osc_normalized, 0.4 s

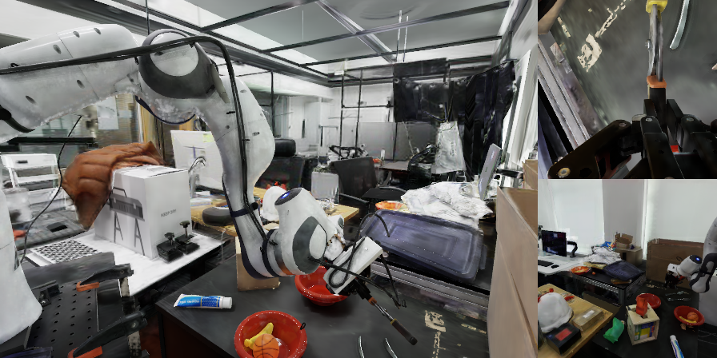R 712 -209 130, 57 -21 -79, -75 26 -61, 16. Camera 173 -567 551, 56 81 -20, 82 -57 -1

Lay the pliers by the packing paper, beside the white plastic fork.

[0.238, -0.142, -0.206, -0.042, -0.098, -0.055, 1.00]
